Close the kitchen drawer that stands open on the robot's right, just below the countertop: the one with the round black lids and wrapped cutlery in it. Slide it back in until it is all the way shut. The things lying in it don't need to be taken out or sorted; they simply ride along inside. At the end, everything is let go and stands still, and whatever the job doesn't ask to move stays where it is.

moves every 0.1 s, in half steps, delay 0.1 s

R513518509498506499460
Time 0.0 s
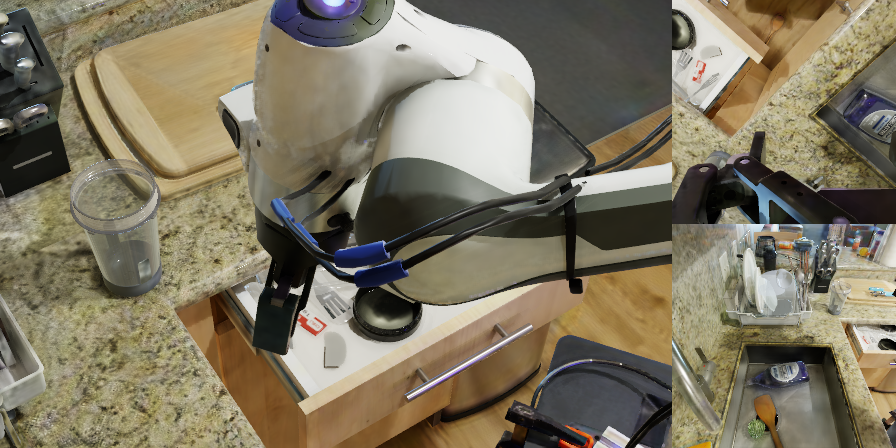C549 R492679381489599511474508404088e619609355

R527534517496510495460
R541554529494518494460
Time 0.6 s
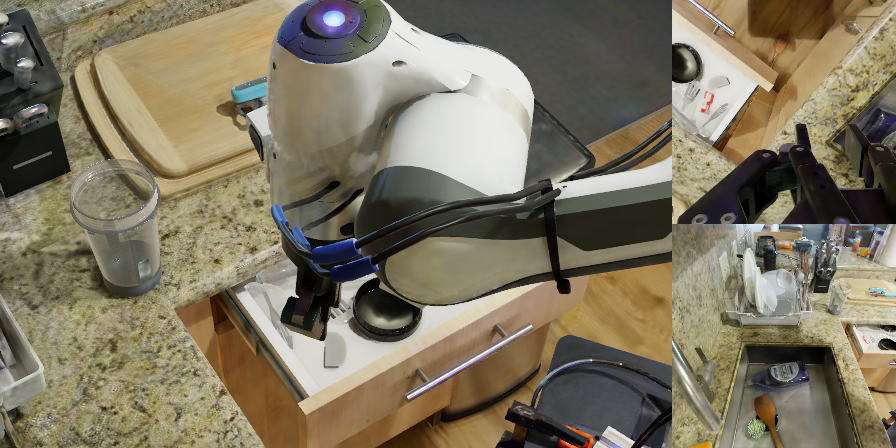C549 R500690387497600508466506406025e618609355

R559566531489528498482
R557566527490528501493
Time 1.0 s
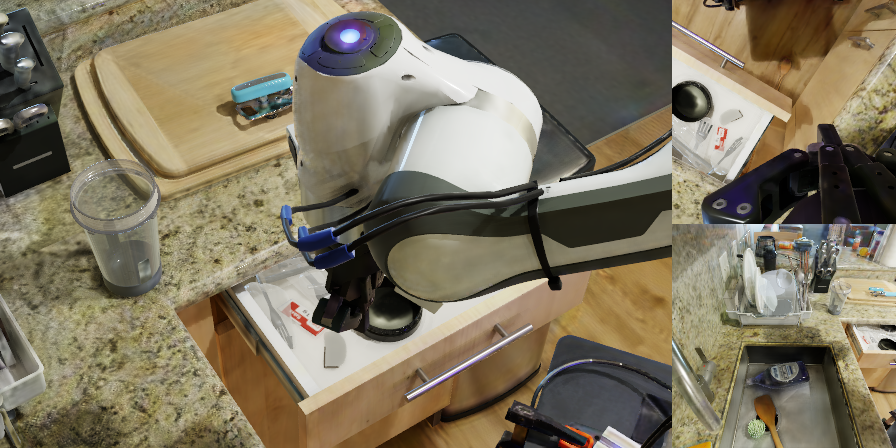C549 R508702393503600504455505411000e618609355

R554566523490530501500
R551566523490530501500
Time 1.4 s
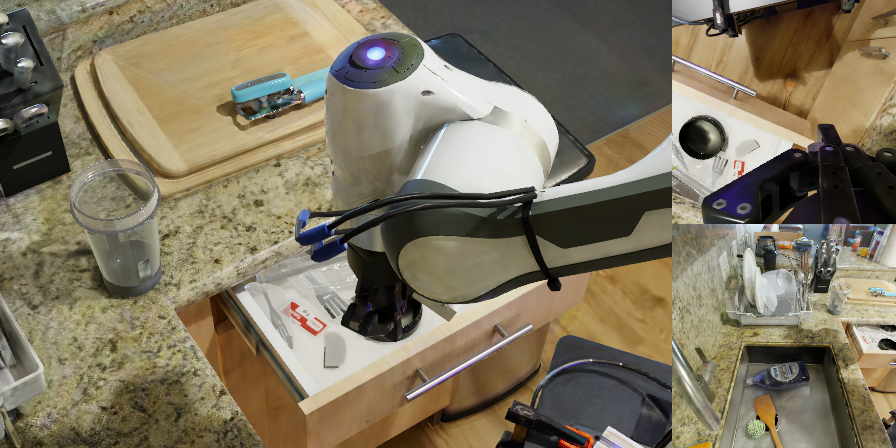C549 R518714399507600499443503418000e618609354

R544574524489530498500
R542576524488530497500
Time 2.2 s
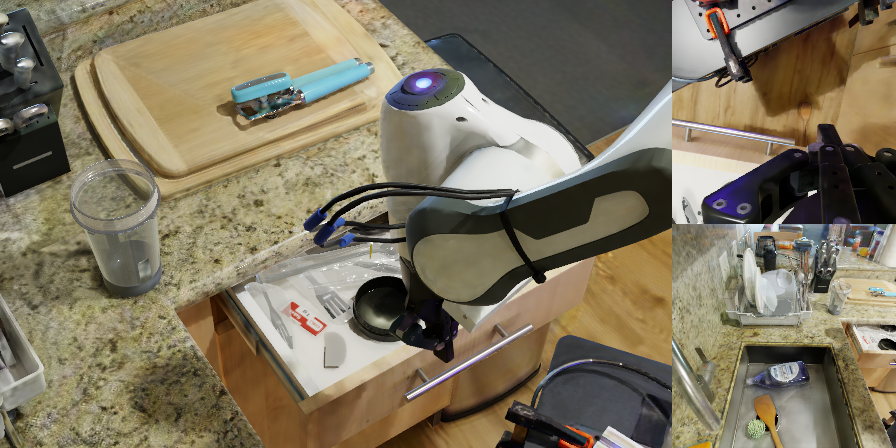C549 R532736407512599488426500432000e608606359

R532590525492526495500
R530592524493524496500
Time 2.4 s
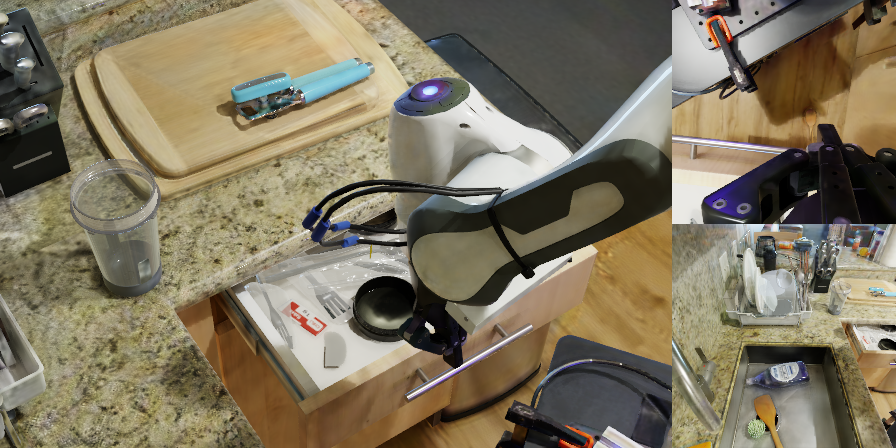C549 R535742409513598485422500437000e603605362

R528592523495522497500
R529592521497516501500
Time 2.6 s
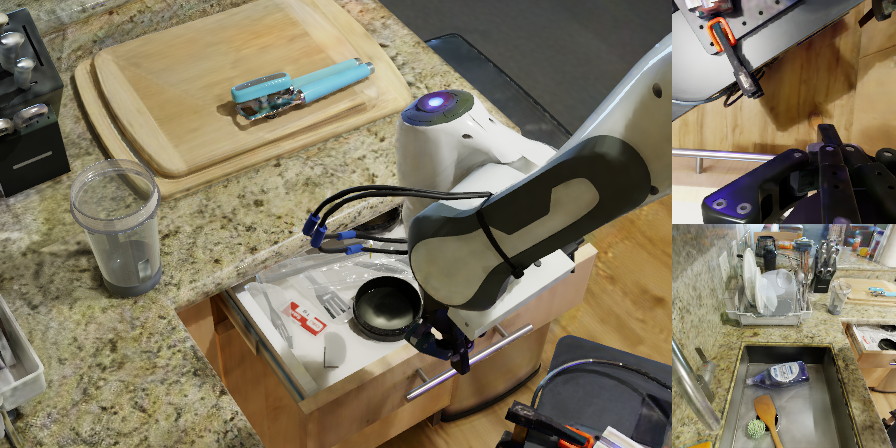C549 R538749411513598483419501441000e597605366

R526594522501512503500
R526596519503506507500
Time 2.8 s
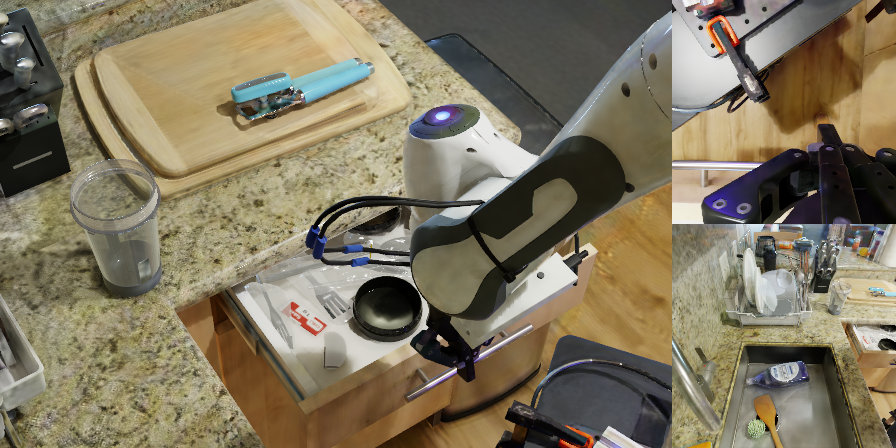C549 R540755413513598483417501444000e592605371

R524598518503504507500
R521600516506502506500
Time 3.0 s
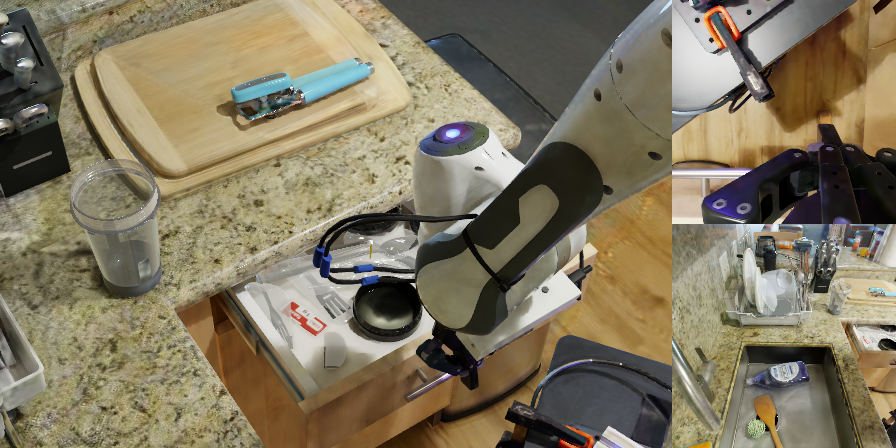C549 R542764415511598484416500445000e584606376

R517600514507502507500
R508596517512502508500
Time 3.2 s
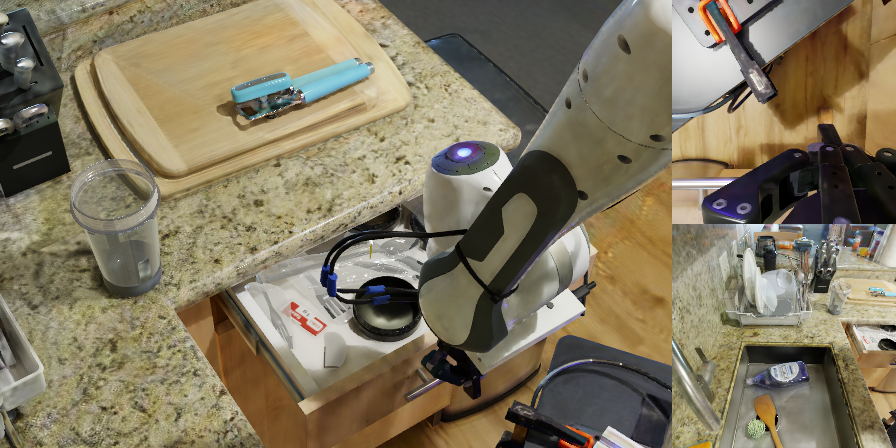C549 R543769416509598485416500446000e579607380

R501592517513500509500
R489578524515498507500
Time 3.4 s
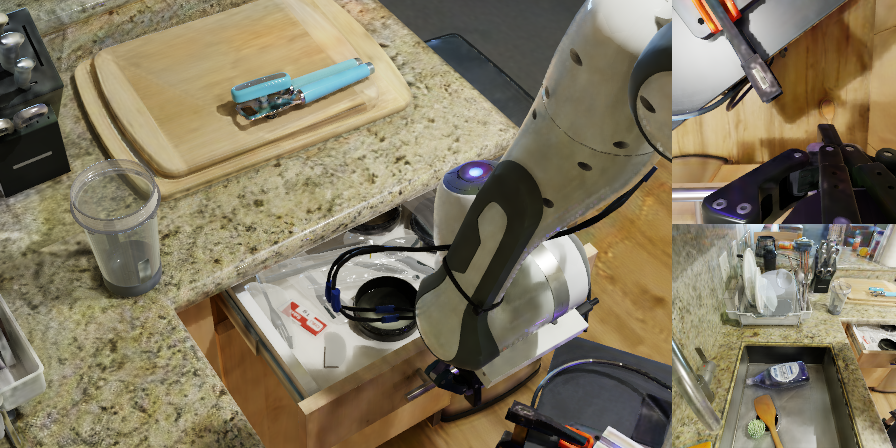C549 R544776417507599488416499446000e571610385

R482564536515498507500
R470542550513500509500
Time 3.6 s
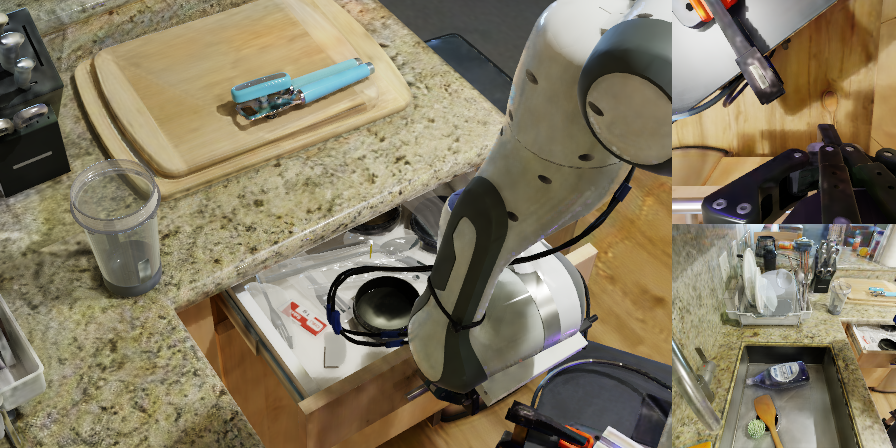C549 R543781418505600492416500445000e565613390

R463524562512502510500
R456510569514502511500
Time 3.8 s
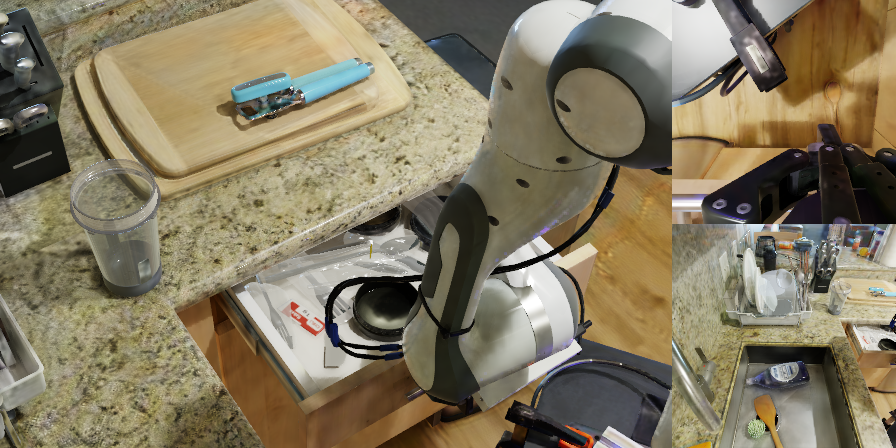C549 R541785423503600497416501445000e561616395

R453502574516502512500
R448496578519502512500
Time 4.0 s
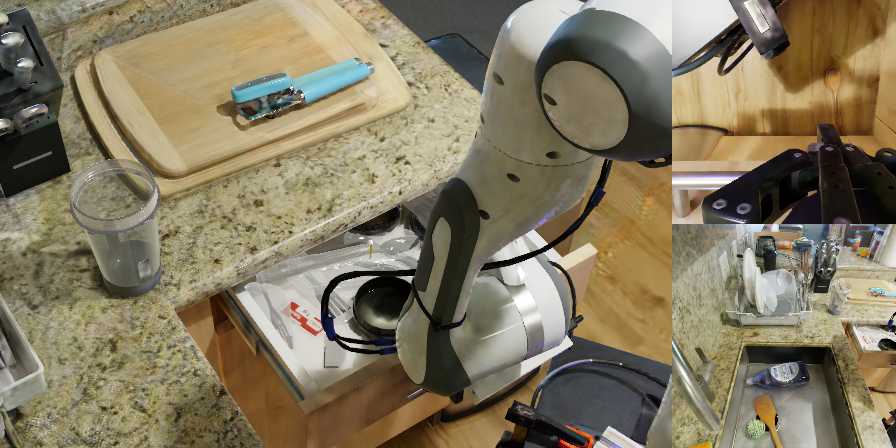C549 R539785426501600499416500445000e560618397

R437494590522500514500
R431492601524500515500
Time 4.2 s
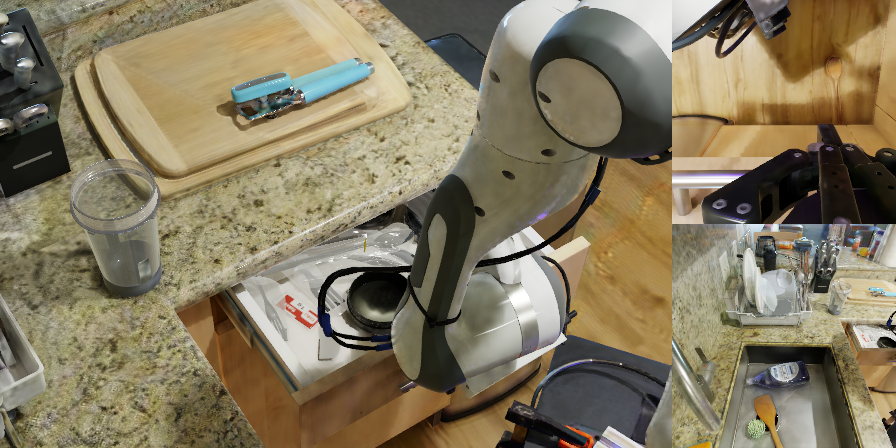C549 R536785430499600502416500446000e560619398

R429492607523500517500
R431494608523500517500
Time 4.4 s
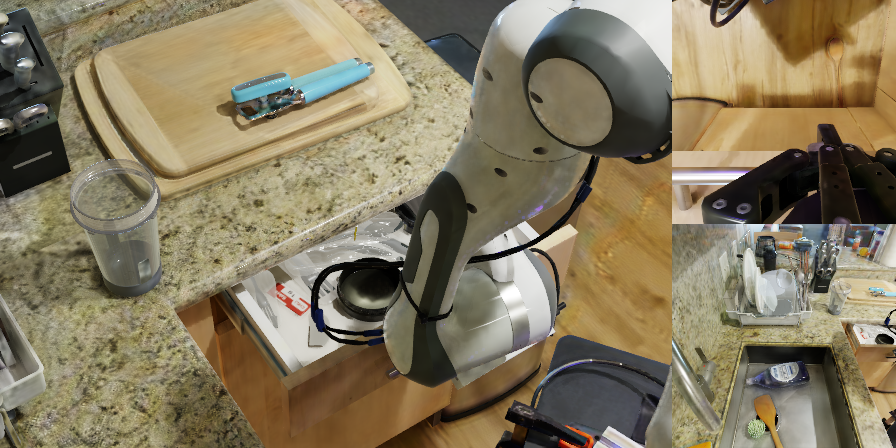C549 R532784436496600507416500445000e559620400

R431496608523500517500
R431498608524500515500
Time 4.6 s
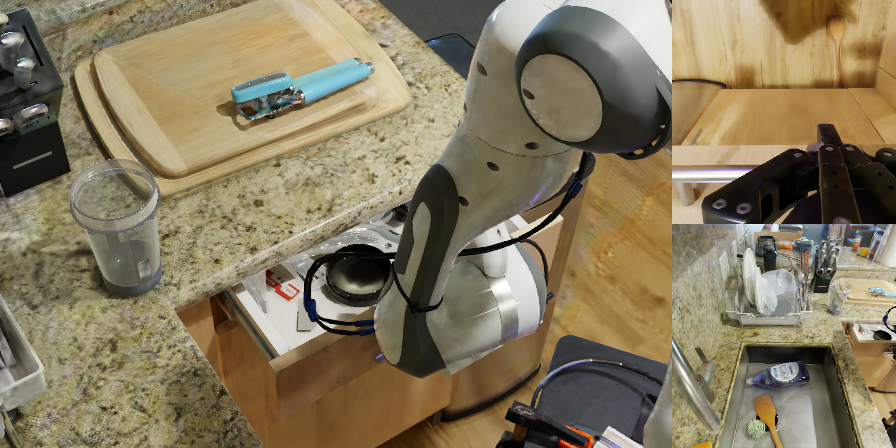C549 R527784444491599514416500446000e558622403

R430500605524500515500
R430500605524498515500
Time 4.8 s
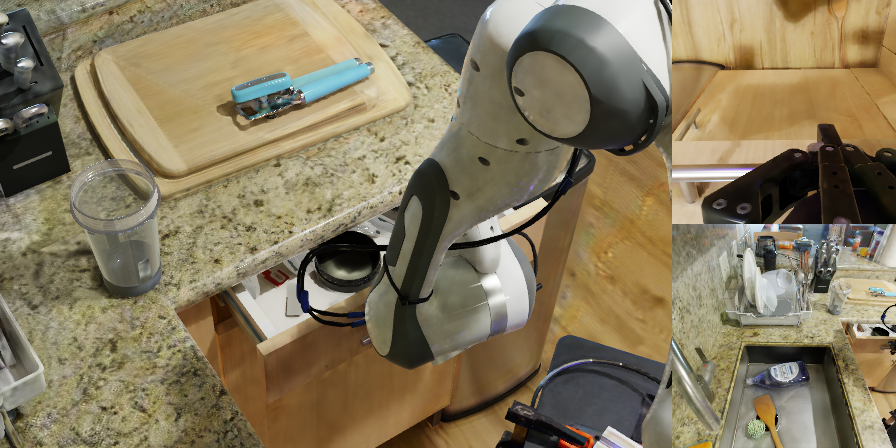C549 R524784449489598517416500446000e557623405

R429500607524498515500
R433500602524498515500
